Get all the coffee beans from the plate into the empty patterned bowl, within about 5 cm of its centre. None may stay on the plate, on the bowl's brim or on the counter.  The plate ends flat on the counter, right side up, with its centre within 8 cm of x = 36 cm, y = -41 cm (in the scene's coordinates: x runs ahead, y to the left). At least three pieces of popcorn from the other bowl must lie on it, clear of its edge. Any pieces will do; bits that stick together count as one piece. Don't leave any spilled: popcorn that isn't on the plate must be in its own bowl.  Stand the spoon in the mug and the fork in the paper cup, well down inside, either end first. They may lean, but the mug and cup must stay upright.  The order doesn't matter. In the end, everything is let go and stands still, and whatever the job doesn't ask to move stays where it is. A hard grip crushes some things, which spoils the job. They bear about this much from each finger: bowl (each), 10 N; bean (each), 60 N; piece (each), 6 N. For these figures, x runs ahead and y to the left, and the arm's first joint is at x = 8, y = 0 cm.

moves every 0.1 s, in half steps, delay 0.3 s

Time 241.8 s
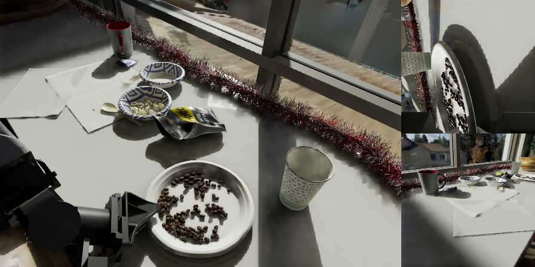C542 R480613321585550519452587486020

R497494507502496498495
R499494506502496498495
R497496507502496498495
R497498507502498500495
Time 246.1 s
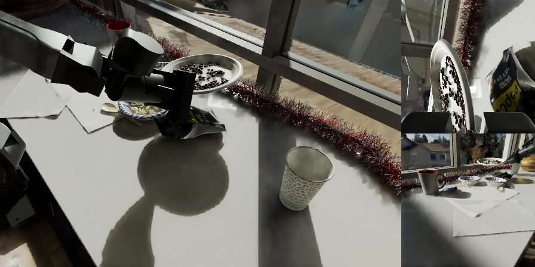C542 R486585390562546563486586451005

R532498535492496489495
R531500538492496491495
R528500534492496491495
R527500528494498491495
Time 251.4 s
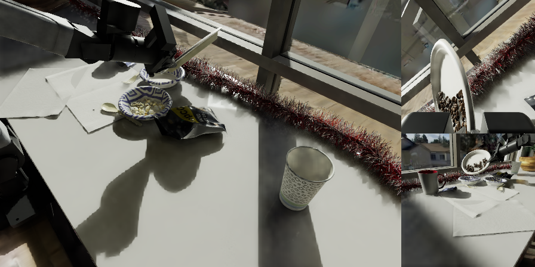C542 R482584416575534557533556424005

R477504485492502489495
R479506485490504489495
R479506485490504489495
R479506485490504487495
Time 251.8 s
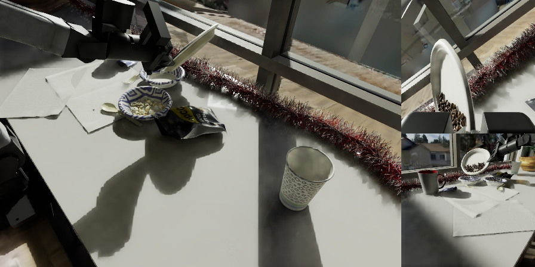C542 R481583417576532556536551422005

R481504485492504487495
R481506485490504487495
R481506483490504489495
R481508483490504489495
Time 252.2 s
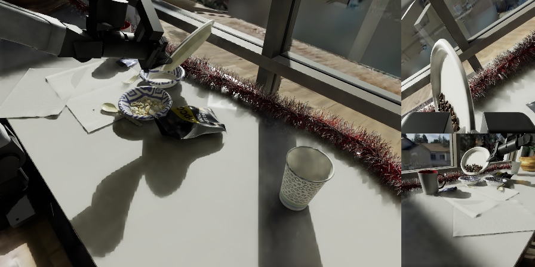C542 R479582418578529555539546420005

R481506483492504491495
R481508483492502491495
R483508483493502493495
R485510482493502493495
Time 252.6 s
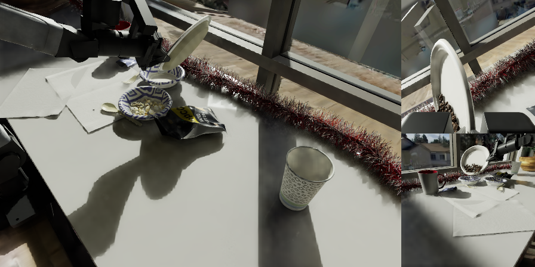C542 R477581419580526554542540419005

R483508483493502493495
R483508483493502493495
R483510483493502495495
R483510483495504495495
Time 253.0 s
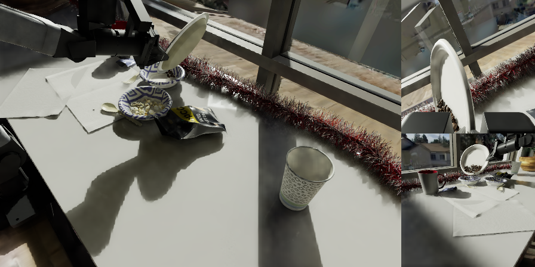C542 R476580420581523554544536418005

R483510483495504495495
R483510483495502495495
R485510482495502495495
R485510482493502495495
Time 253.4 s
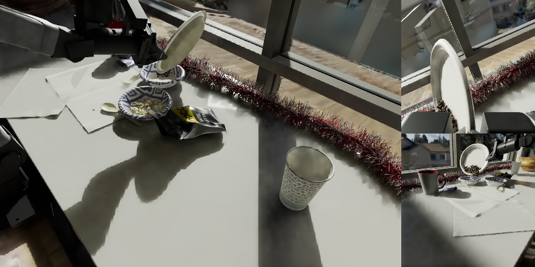C542 R475580420582522553545533417005

R485510482493502495495
R485510482495502497495
R487510482495502497495
R485512482495502497495
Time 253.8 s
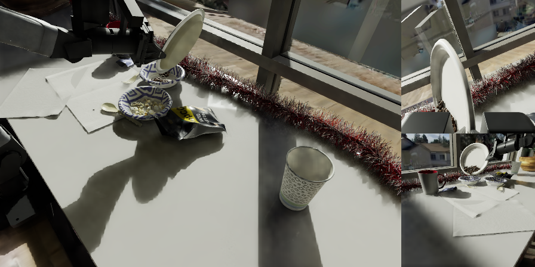C542 R474579421583520553546530417005

R485512482495502497495
R485512482495502497495
R487512482495502497495
R487510482495502497495
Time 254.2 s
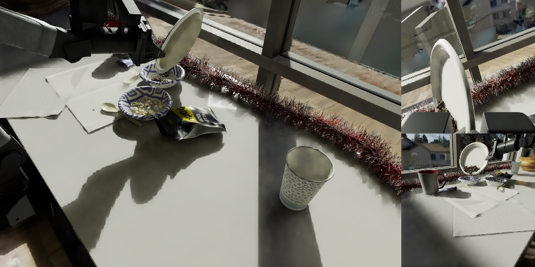C542 R474579421583518553547528416005

R487510482495502497495
R485512482495502497495
R485512482495502497495
R485512482495502497495
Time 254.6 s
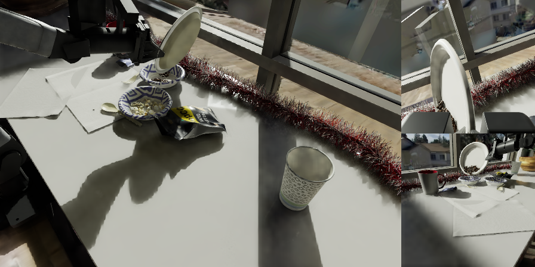C542 R474578421583517552548526416005

R487512482495502497495
R487510482495502497495
R487510482495502497495
R487512482495502497495
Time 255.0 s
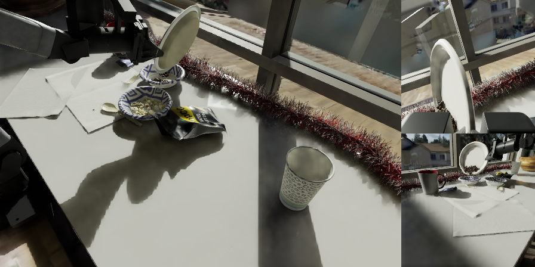C542 R473578422584516552548524416005

R487512480495502497495
R487512480495502497495
R485512482495502497495
R485510482495502497495
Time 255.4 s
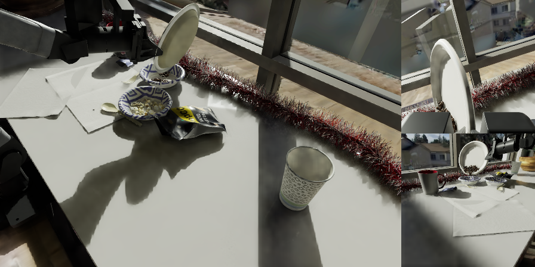C542 R472578422584515552549522415005

R487512482495502497495
R487512480495504497495
R487514480493502497495
R487516480494502499495
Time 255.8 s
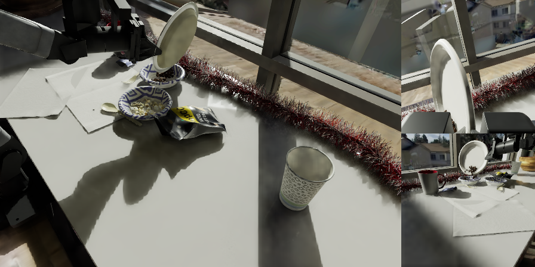C542 R472577422584513552549520415005

R489514480
R489514482
R489514482
R491514481
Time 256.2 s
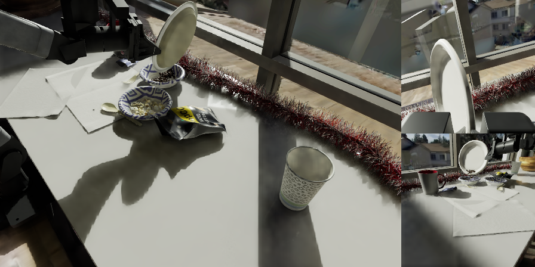C542 R471577423585512552549518415005

R493510485
R496506490
R497504494
R499504496
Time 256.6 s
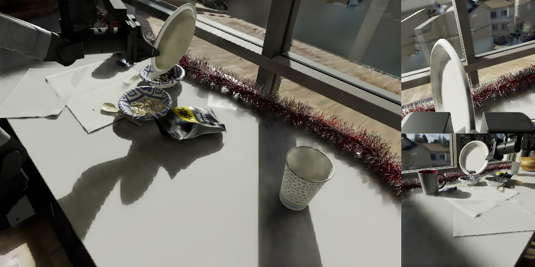C542 R470578421585513551549517415005

R500504498
hold
hold
hold
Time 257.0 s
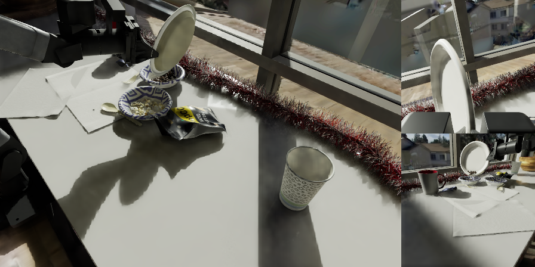C542 R470578420585513551549517414005

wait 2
R500500500500500498495
R498500502
R496500503497500496495
R497498505497500494495
R495500507497500492495
R495504507495500495495
R495510507493500495495
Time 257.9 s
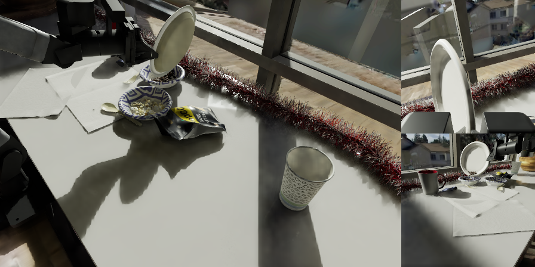C542 R469579420585513551549516414005

R495510507493500495495
R495510507493500495495
R495512507493500495495
R497510507493500495495
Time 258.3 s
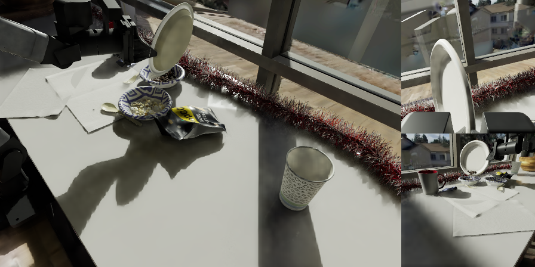C542 R469578421585510551550513414005

R497510507491500495495
R495510507491500495495
R493508509491500493495
R491508510490500491495
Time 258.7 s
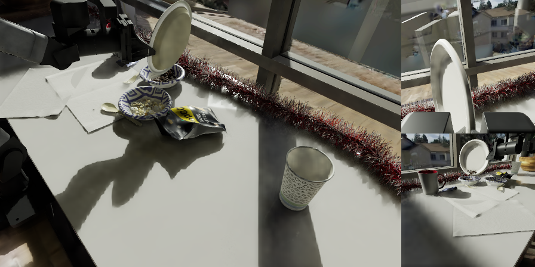C542 R468577421586508551550510414005

R491508510490500489495
R491510510488502490495
R493502509488502490495
R494494511490502489495
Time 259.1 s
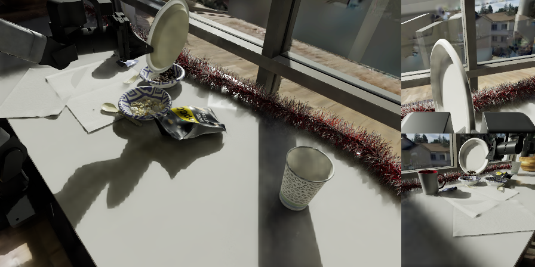C542 R466576422586505552551506414005

R497476509494502491495
R497458507501502492495
R499450496506504499495
R498436488513506504495
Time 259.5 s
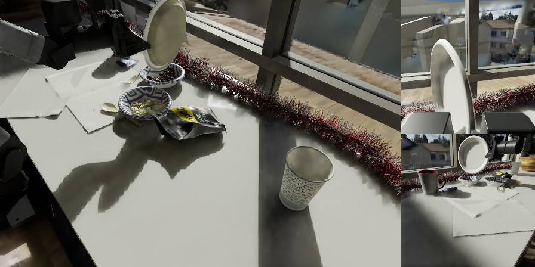C542 R464574423586501551551500414005

R496426474522512513495
R494426464532518519495
R494430452541522526495
R495434448546524531495
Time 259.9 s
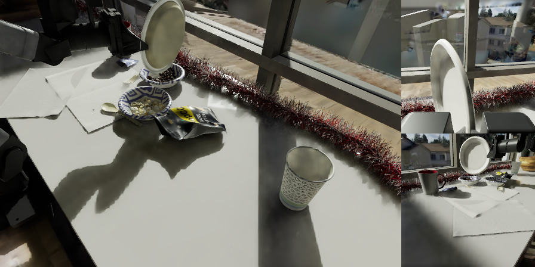C542 R463573420587505550550497413005

R501442443550526530495
R508444438554528530495
R516466437551528526495
R518484438549524524495
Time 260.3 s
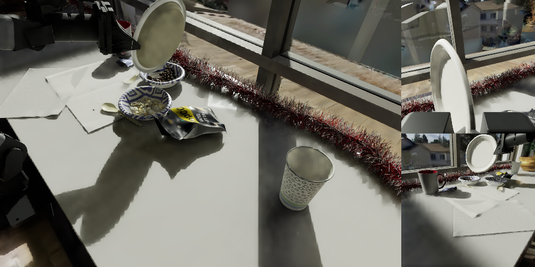C542 R460569409590517540539513409005

R515494455540518520495
R515510453538514522495
R516526449536512524495
R513526457530508521495
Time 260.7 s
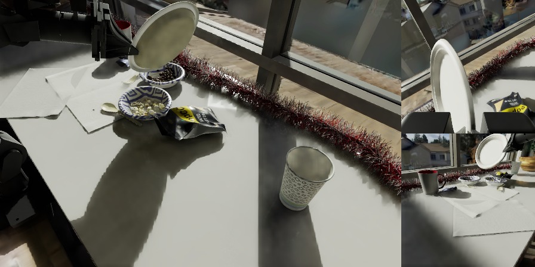C542 R463566396594520528520535408005

R512522460532506521495
R511522456536506522495
R510522462532506519495
R510524464534506521495
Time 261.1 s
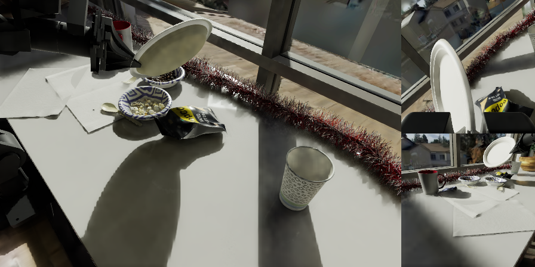C542 R466569386594525522508547412005

R512526460534506523495
R508524464530504519495
R511528466532504521495
R512534464534504525495
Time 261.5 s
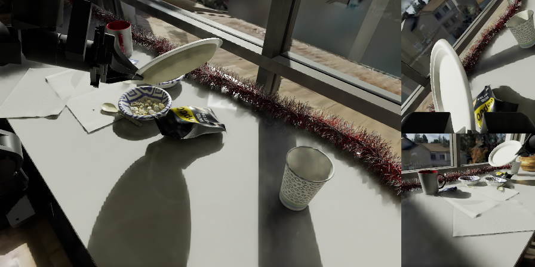C542 R469571375594530517495559420005

R513536465531504525495
R516530463534504523495
R519520456538504522495
R517512465534504519495
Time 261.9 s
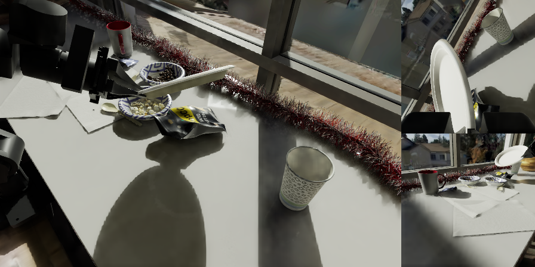C542 R472575364592536512482568429005

R517514467533502517495
R520510462535504513495
R521508458532506511495
R524514460532506507495
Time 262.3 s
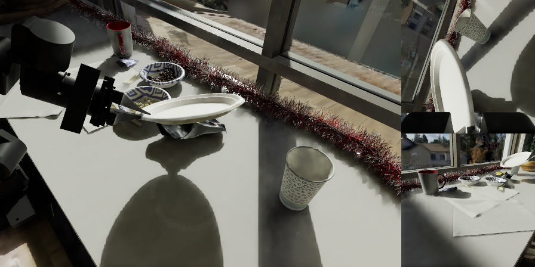C542 R475580353589545509468575441005

R525520457531508505495
R522534450532510509495
R520548448532510511495
R519552446532512509495
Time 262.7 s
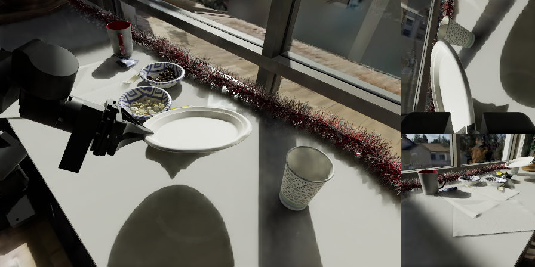C542 R478584344587549508460579454005

R521552446532512507495
R523548443530512507495
R525548441530512507495
R523542445527512504495
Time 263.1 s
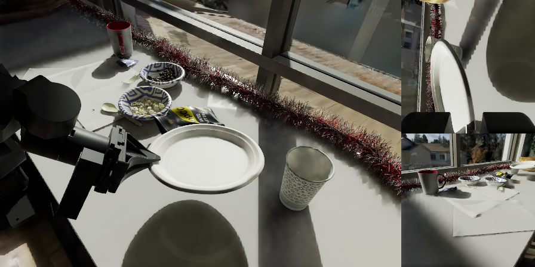C542 R482591331587550505454583469005

R522542452525510502495
R518542461523508502495
R513546467521506503495
R509530482516502501495
